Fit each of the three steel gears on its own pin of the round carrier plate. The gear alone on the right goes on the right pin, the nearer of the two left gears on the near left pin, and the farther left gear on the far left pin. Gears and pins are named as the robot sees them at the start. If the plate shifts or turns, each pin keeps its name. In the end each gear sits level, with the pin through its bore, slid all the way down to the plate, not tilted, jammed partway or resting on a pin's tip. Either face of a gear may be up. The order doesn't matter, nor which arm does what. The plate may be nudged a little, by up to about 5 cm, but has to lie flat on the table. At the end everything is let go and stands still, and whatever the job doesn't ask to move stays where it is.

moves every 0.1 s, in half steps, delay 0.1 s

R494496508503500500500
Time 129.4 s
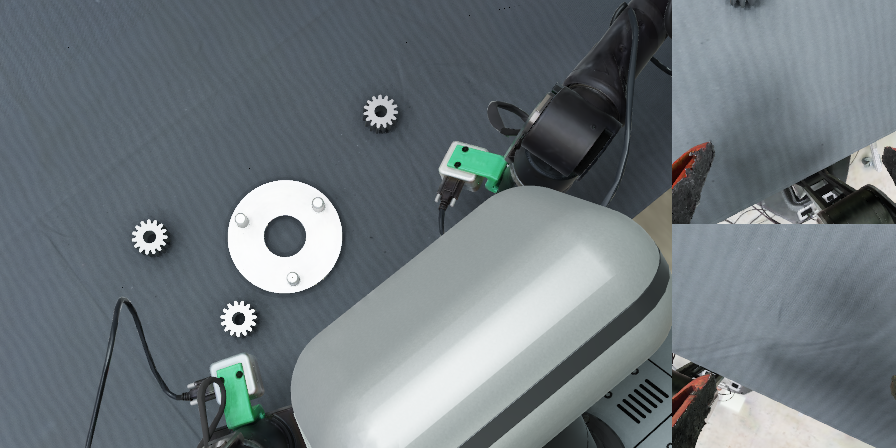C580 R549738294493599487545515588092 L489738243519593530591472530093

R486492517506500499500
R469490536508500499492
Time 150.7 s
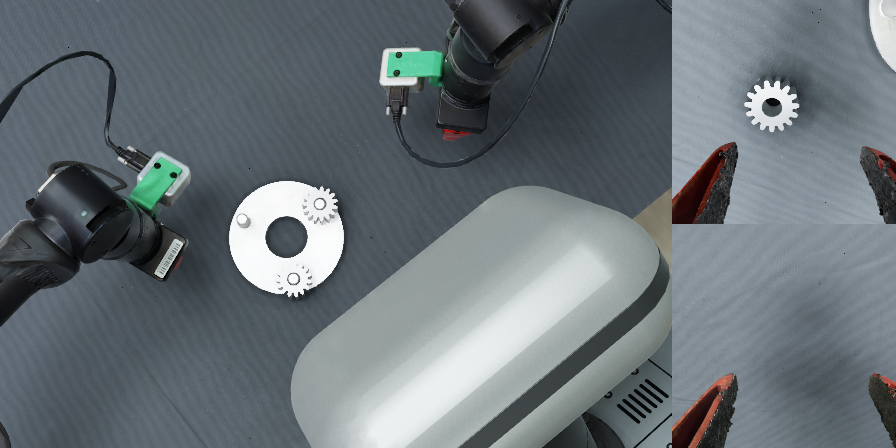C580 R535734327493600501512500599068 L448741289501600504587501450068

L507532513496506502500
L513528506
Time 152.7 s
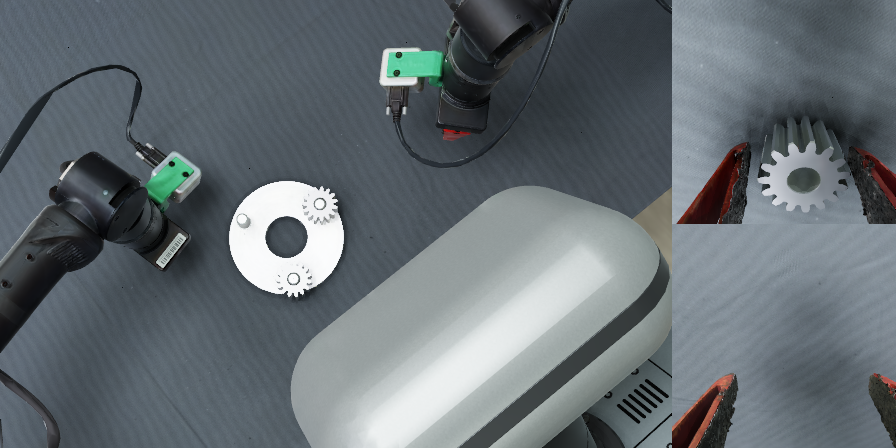C580 R535734327493600501512500599068 L447757293499600500580501440054

L500500500500500500483
L500500500500500500482
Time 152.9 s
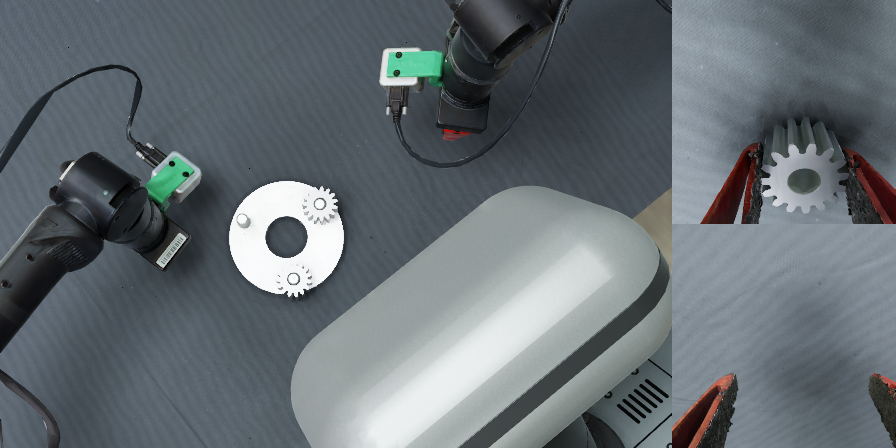C580 R535734327493600501512500599068 L447757293499600501580501440042

L500500500500500500482
L500488500
L498474499
L521448499
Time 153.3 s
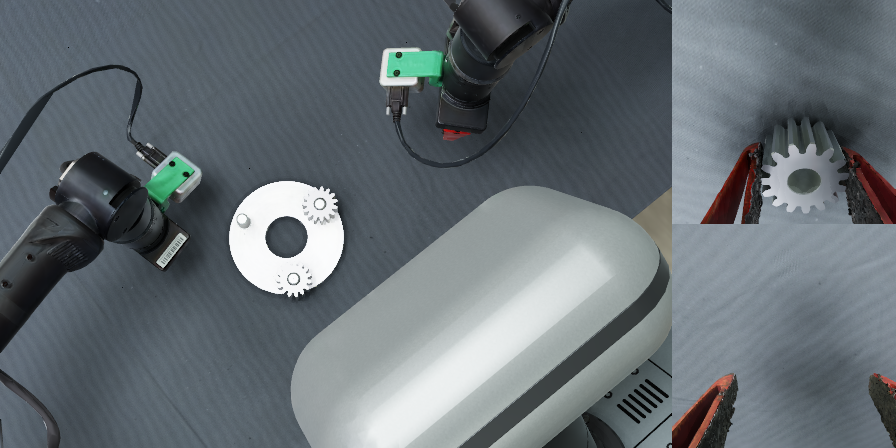C580 R535734327493600501512500599068 L448756293500600500580500440042

L536426503
L558428508502502504490
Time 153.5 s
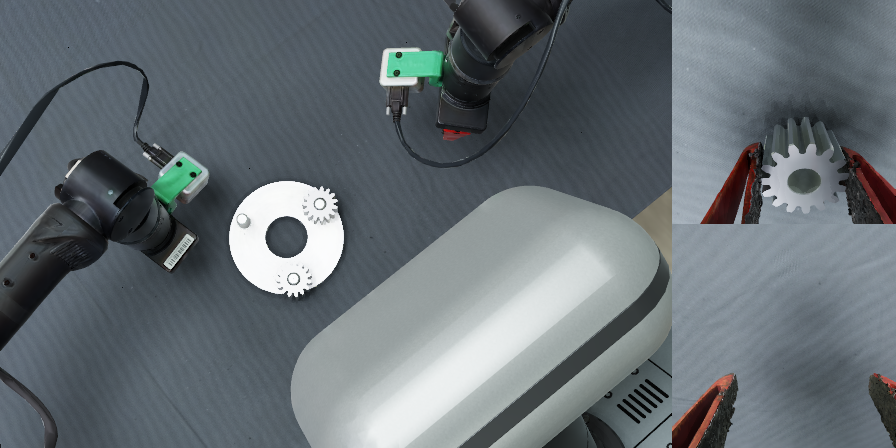C580 R535734327493600501512500599068 L451752292501600499580499441042

L575440506
L589458507
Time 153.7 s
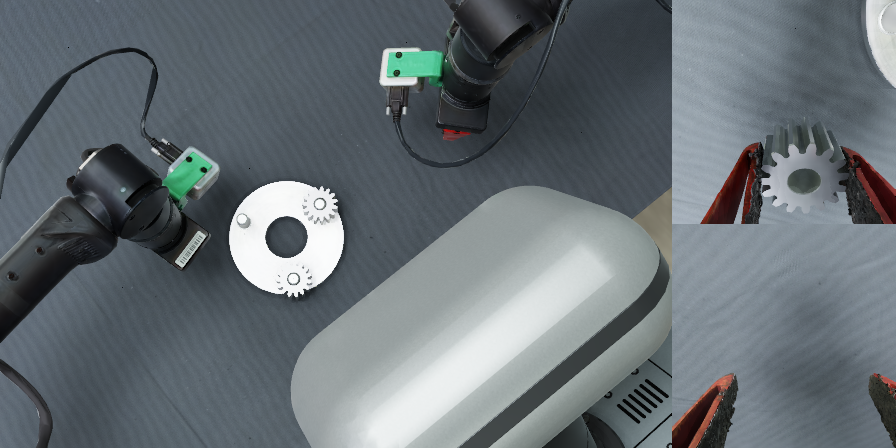C580 R535734327493600501512500599068 L456746292499600499582500442042

L588468508500506500490
L571486510
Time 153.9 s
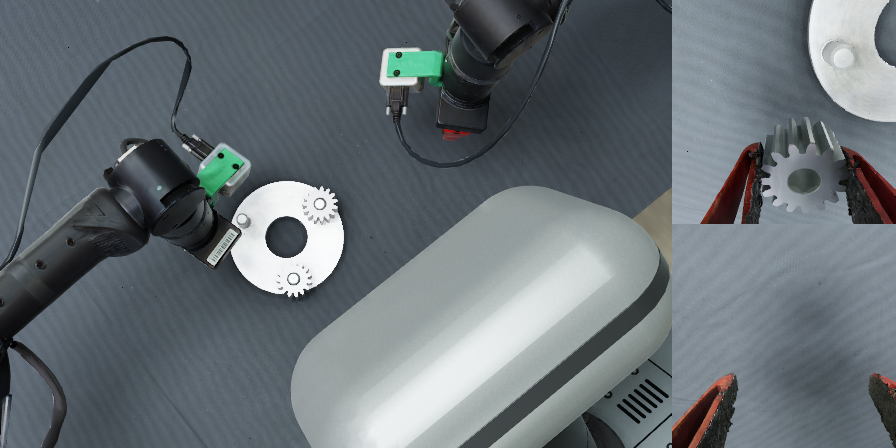C580 R535734327493600501512500599068 L464743292499600499581500442042

L562498516
L538512517
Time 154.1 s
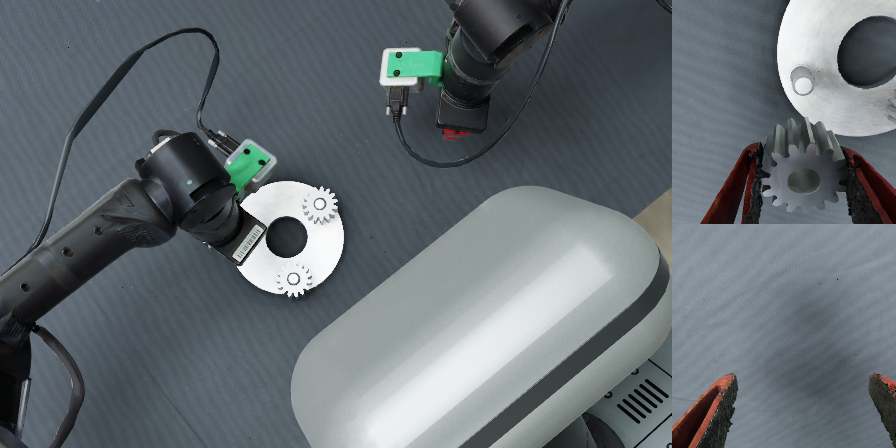C580 R535734327493600501512500599068 L471742293499600499581500441042

L519522518501504498490
L505520517
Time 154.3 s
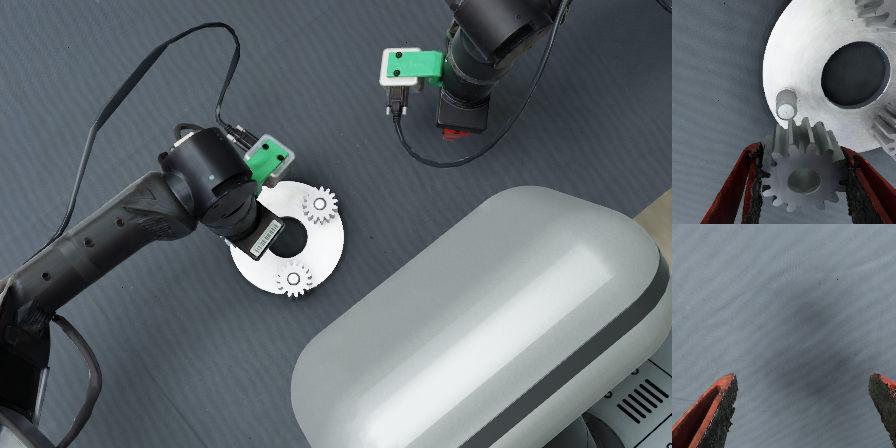C580 R535734327493600501512500599068 L474743294499600499580500440042

L502512514
L501504508
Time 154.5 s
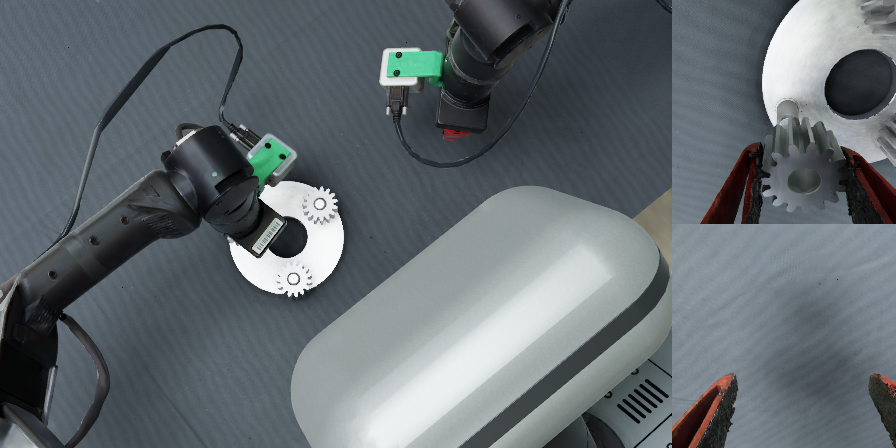C580 R535734327493600501512500599068 L474746295500600499580500440042

L503498505
L503496502
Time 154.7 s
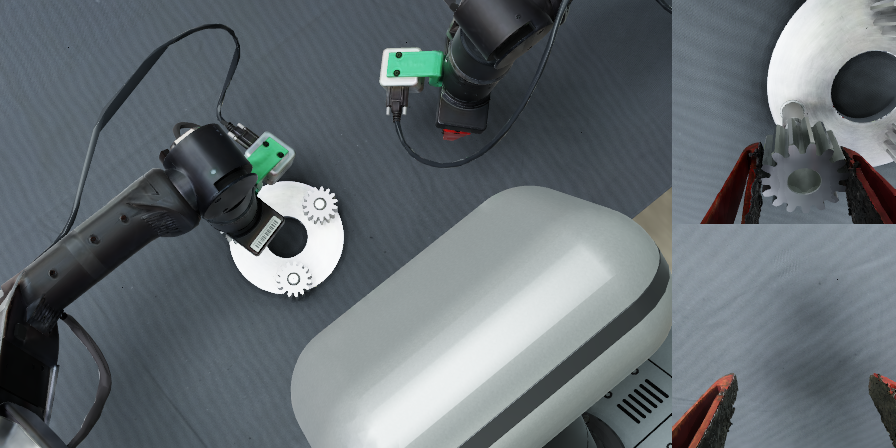C580 R535734327493600501512500599068 L474747296500600499580500440042

L502496504
L502496504
L502496504
L500496503
L500496503
L498498503
L499498502
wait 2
L502502507
L504506511
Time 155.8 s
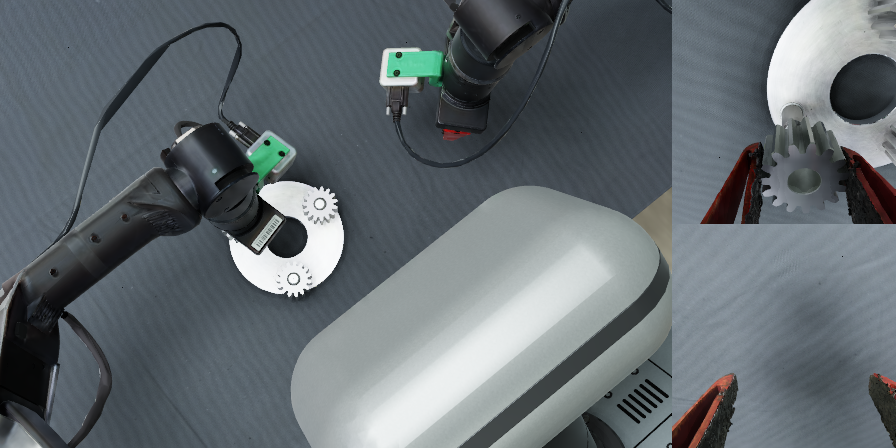C580 R535734327493600501512500599068 L474747296500600499580500440042

L507508511
L505508507
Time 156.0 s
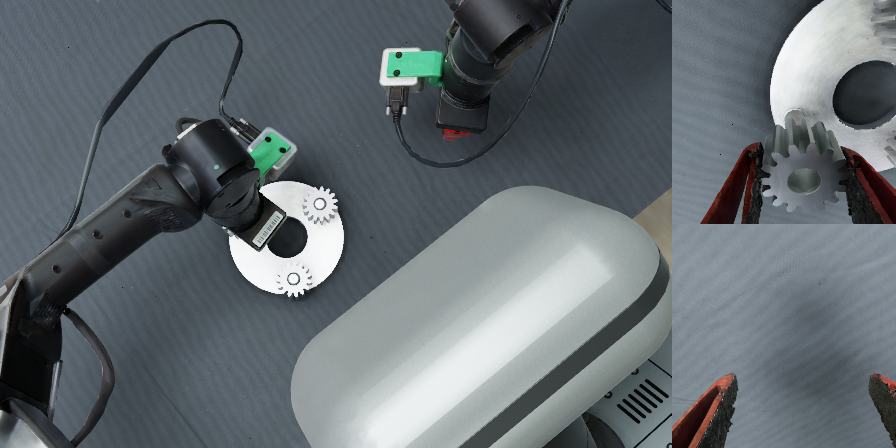C580 R535734327493600501512500599068 L474747297500600499580500440042

L504508501
L504508498
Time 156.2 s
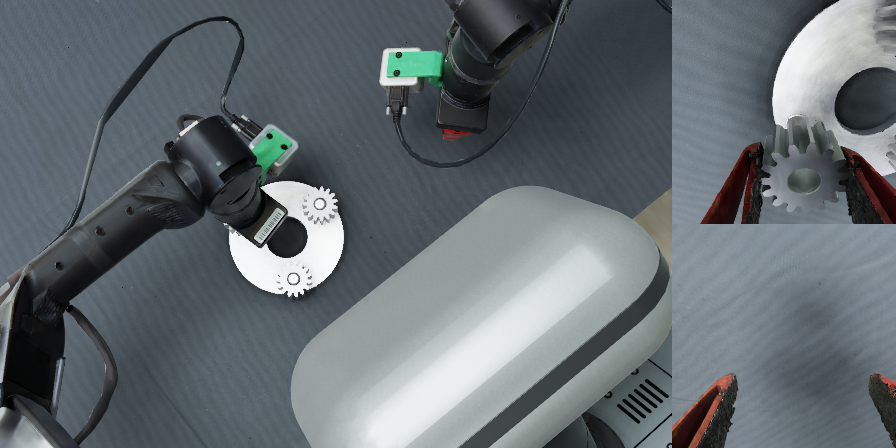C580 R535734327493600501512500599068 L474747298499600500580500440042

L502508497
L502508497
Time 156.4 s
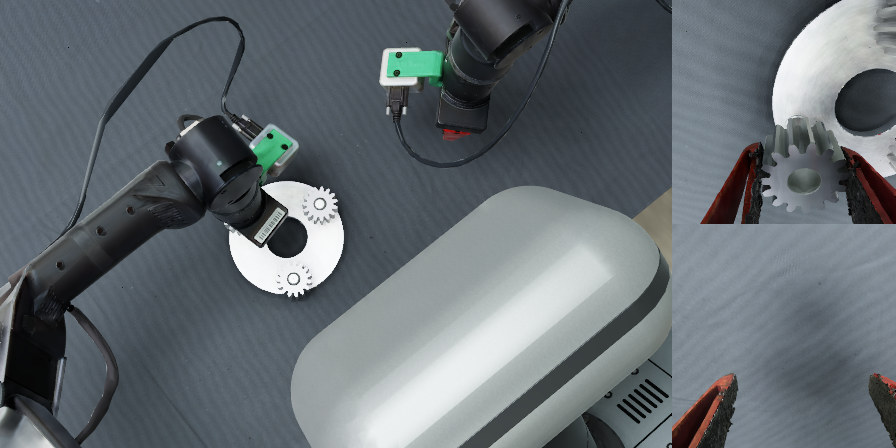C580 R535734327493600501512500599068 L475747298499600500580500440042

L502508497
L502510497
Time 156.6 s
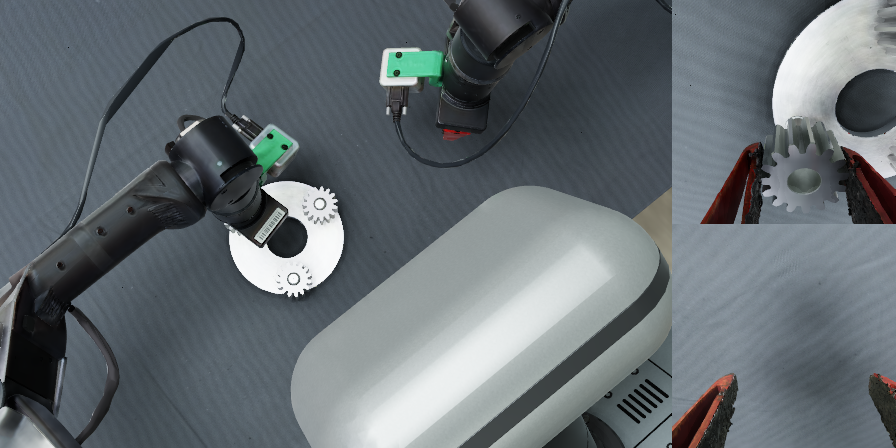C580 R535734327493600501512500599068 L475748298499600500580500440042

L501510498
L501510498
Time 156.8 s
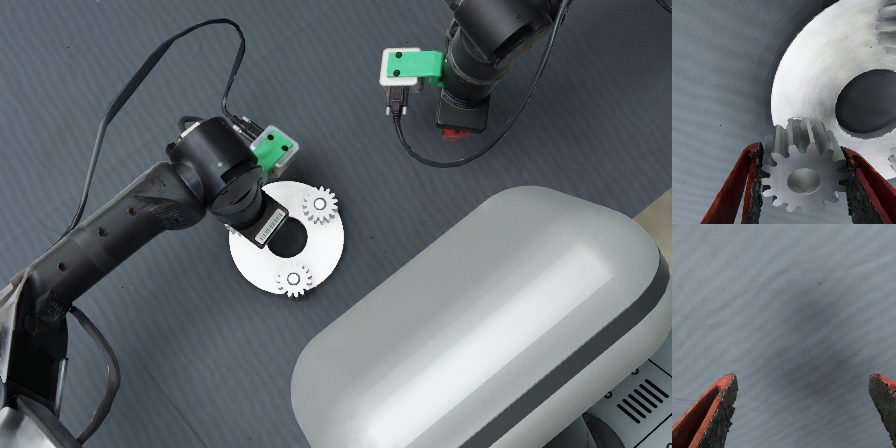C580 R535734327493600501512500599068 L475748298499600500580500440042

L501512498
L502514497
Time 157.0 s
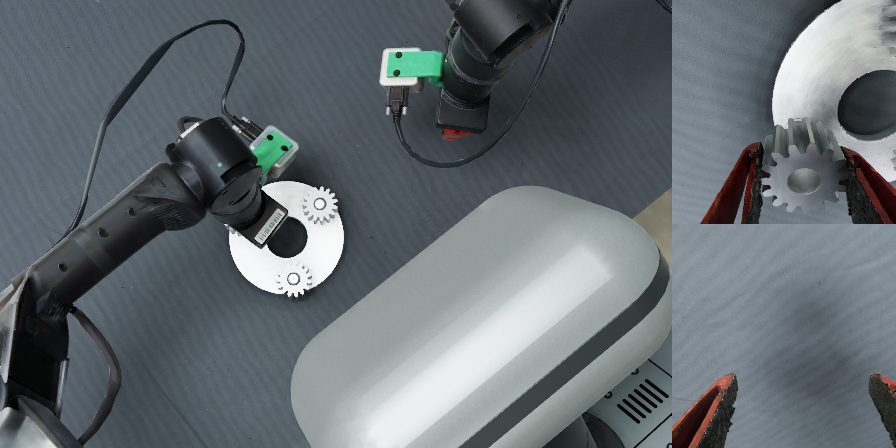C580 R535734327493600501512500599068 L474749298499600500580500440042

L502510497
L502506497
